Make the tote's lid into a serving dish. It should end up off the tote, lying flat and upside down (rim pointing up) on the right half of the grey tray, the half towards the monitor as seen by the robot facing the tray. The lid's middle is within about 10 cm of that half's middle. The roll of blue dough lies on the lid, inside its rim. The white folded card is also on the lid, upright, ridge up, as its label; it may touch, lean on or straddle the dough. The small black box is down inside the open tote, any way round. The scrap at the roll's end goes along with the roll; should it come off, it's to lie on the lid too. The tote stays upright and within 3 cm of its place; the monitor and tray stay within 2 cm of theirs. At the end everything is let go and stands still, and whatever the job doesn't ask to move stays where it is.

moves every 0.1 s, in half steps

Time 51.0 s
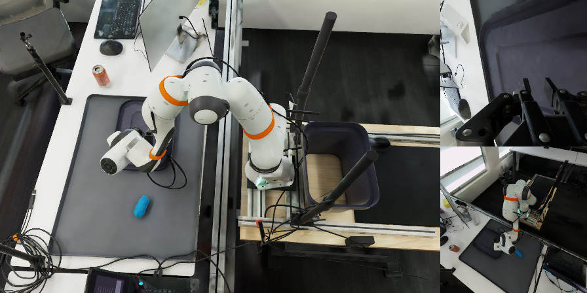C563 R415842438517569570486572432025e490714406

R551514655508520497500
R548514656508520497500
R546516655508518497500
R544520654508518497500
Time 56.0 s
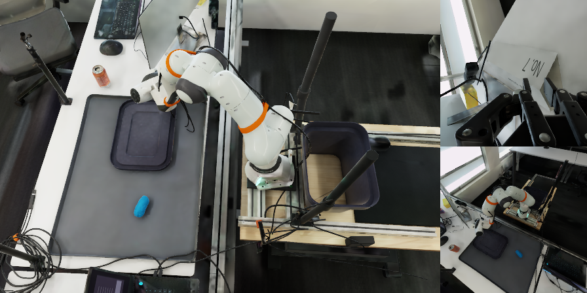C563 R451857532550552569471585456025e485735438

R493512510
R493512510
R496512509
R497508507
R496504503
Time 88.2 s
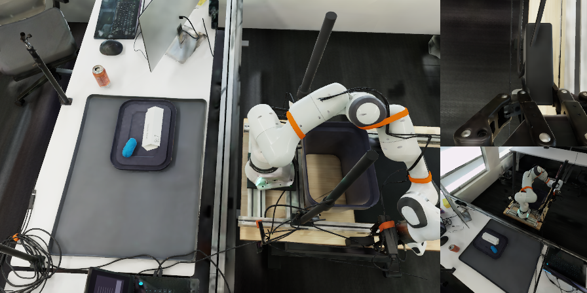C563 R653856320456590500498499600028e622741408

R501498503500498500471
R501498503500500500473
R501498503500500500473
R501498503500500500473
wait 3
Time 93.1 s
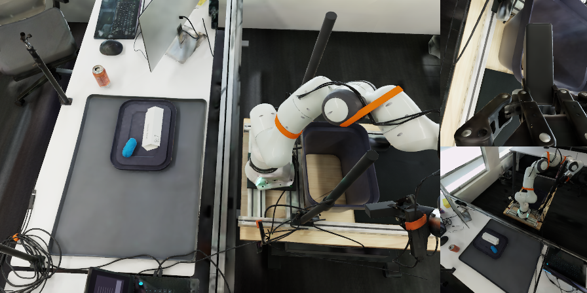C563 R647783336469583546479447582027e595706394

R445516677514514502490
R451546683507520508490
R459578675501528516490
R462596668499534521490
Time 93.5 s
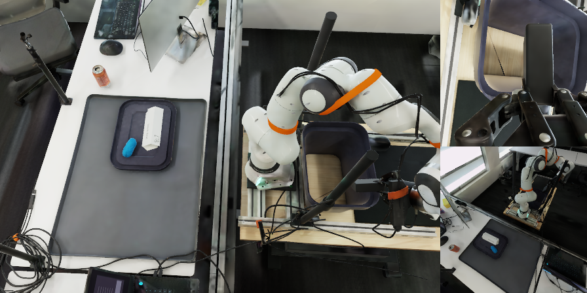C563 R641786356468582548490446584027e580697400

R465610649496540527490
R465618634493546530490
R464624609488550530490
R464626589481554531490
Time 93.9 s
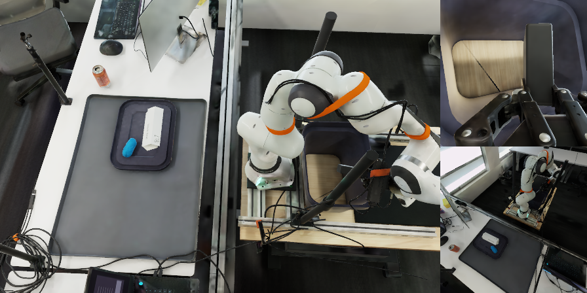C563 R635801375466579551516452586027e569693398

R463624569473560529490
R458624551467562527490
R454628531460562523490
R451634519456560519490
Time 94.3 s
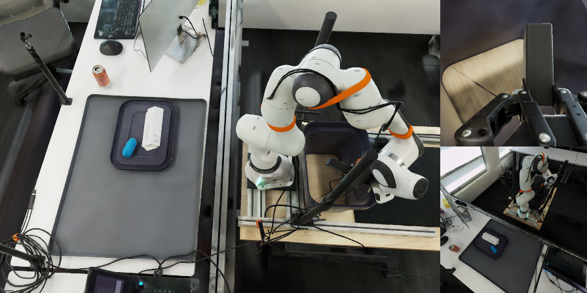C563 R629821386470581551550468580027e571694408

R452634508450552512490
R453632500446544506490
R463618494448532502490
R470604488452522499490
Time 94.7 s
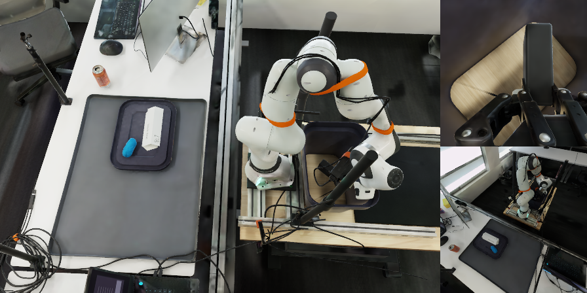C563 R624839388477589539567486573027e573697420

R478582485459512498490
R484568483464506496490
R489552481470504497490
R491544482475504497490
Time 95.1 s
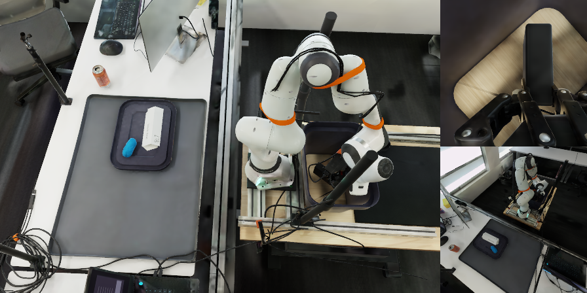C563 R623847388478593528568494573027e575699426

R500500500500500500490
R500500500500500500490
R500494500
R499496497
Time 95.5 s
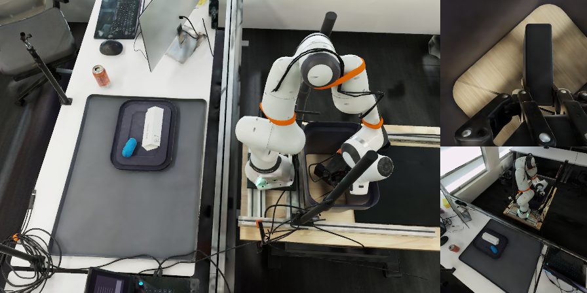C563 R623847388478594527568495573027e575699426

R496496498
R496496498
R496496498
R496496498e492488474
R496498498e487478447
Re480470420
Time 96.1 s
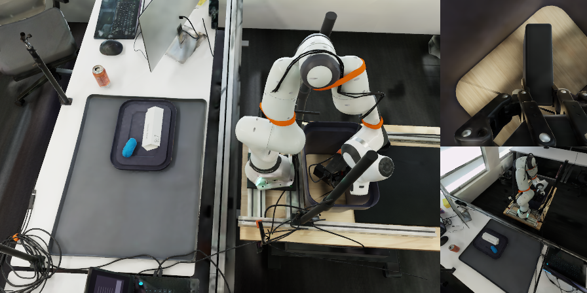C563 R623847388477594527567496574027e575699425

Re476466400
R502502505e473468390
R501504507e471472384
R500504509
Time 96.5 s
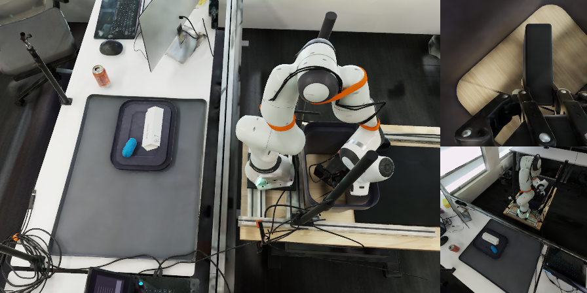C563 R623846387477594527568496573027e572695412

R501502507
hold
R497502496495498502490
R496504489492498503490
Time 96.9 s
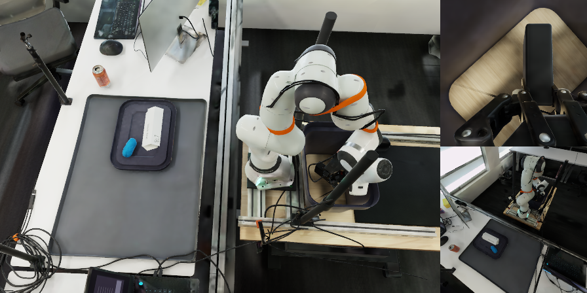C563 R624846389480593531569491572027e569693402

R494504488492498503490
R496504489494498504490
R496502489495498502490
R496502489
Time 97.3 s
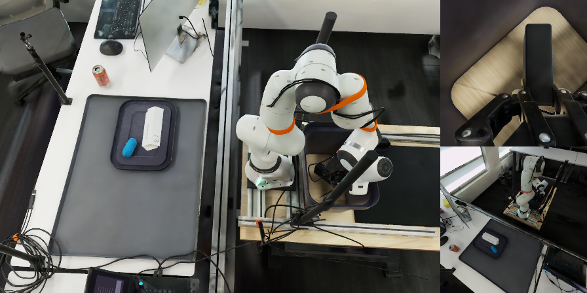C563 R623847389478593528568494573027e569693403

R497500492e506502516
Re504502511
hold
hold
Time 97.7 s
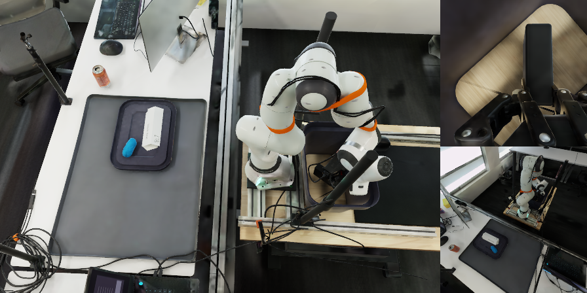C563 R623847387478594526568495573027e570693405

R503498504
R502498505
R502500505
R500500504
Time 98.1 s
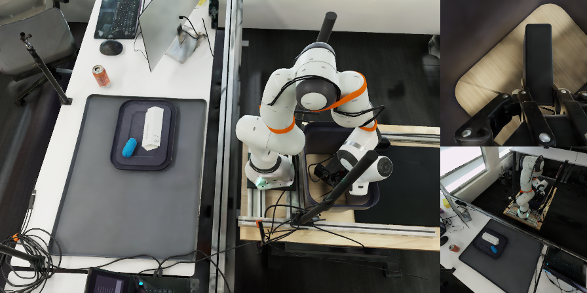C563 R623847388478594527568495573027e570693405

hold
hold
hold
hold
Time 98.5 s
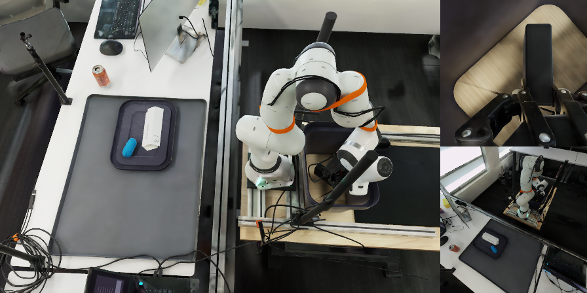C563 R623847388479594527568494573027e570693405

hold
hold
hold
hold
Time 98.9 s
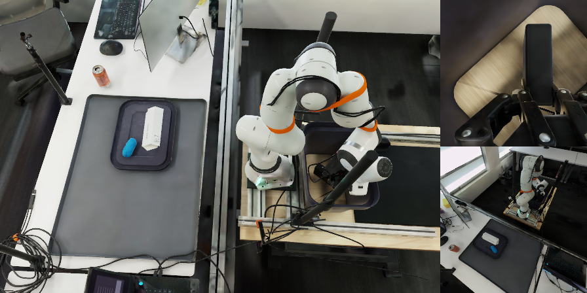C563 R623847388478594528568494573027e570693405

R501504498497500501490
R500510496494502499490
R498514490489502499490
R498518486486502498490
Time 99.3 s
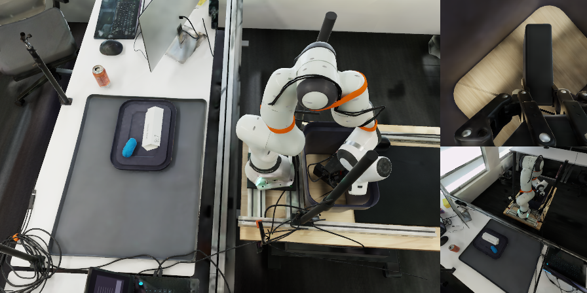C563 R622848388478594527569495573027e571694407

R500522482484502497490
R498522481484502497490
R500516482486502496490
R501510485490502498490
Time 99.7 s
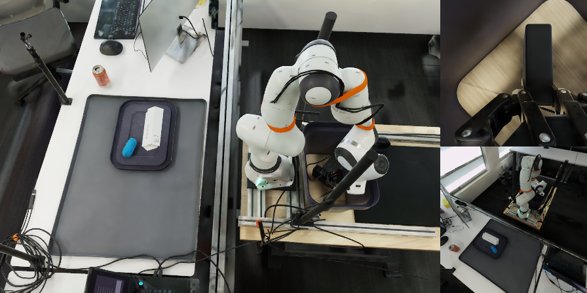C563 R622850387478595523569498572027e572694410

R503506488493502497490
R506504492495502497490
R508502493495502496490
R508502493495500496490
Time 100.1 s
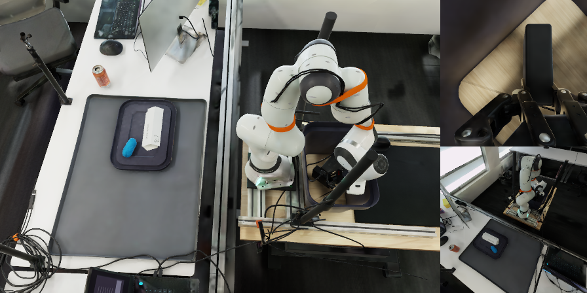C563 R622851386479595521569499572027e573695411

R505502494
hold
hold
hold
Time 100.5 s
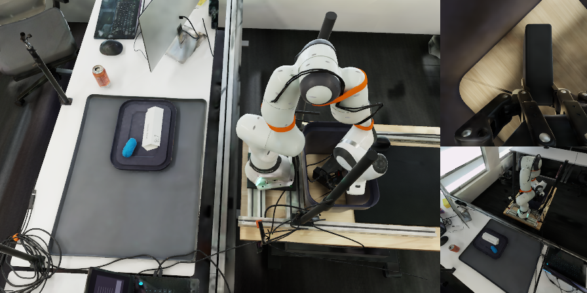C563 R622851385480596520569500572027e573695411

hold
R501500503
R501500503
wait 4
R501498503500502500525
R501498503500502500525
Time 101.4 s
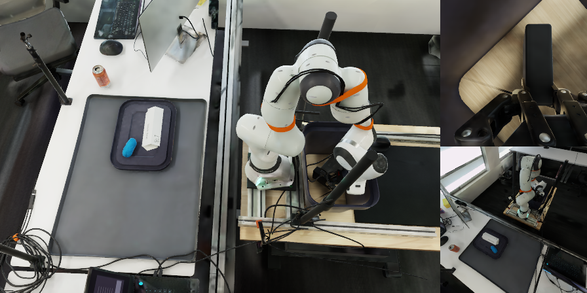C563 R622851386480596520569500572031e573695411

R501498503500502500525
R501498503500500500517
R500498500500500500509
hold
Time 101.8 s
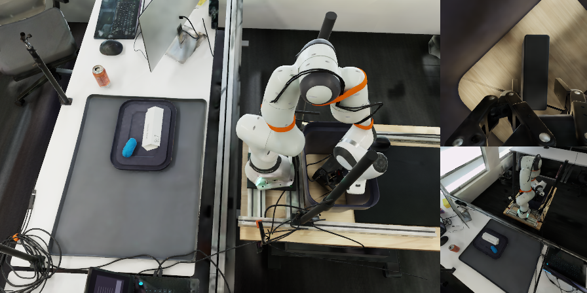C563 R622851386480596520569500572052e573695411

hold
hold
hold
hold
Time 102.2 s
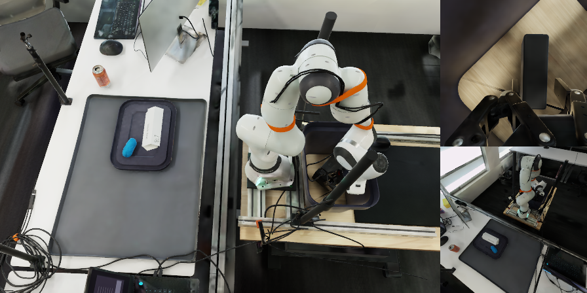C563 R622851386480596520569499572052e572694410

hold
hold
R499490497
R503478495
R506466496
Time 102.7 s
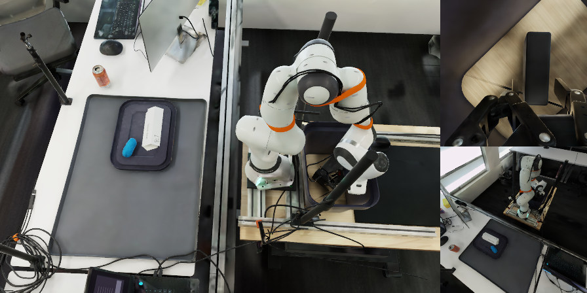C563 R622850385480596518569501572052e571694410

R508458502
R508440506507498499500
R513422506508496497500
R523398513509492491507
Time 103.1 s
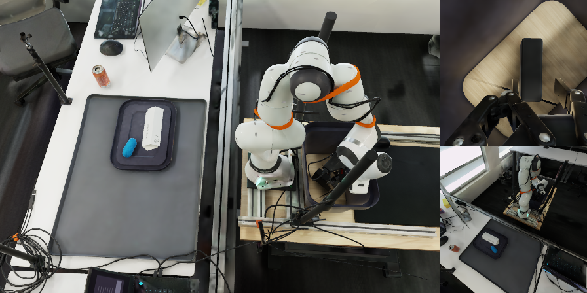C563 R623844386480595523570497571052e566693412

R528378520510486485507
R528366529509484480509
R526362534511482477500
R522362537511482477508
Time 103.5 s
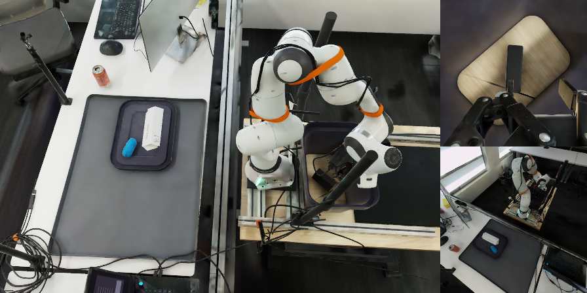C563 R626825389485594529565487575064e555695428

R521366539514482476505
R519388535513484477506
R518408533511488481500
R513440524509490486500
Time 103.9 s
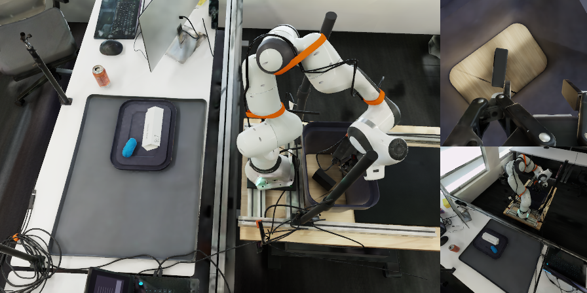C563 R628811393491594533560479577070e546699437

R508464520507494490500
R508480515506494492500
R508484515505496494500
R508486515505496494500
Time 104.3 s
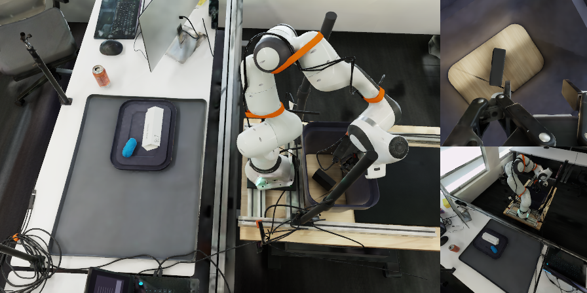C563 R628809394492594534558477578070e545700438

R508486515505496494500
R506488510503498495500
R505490504
R503494499
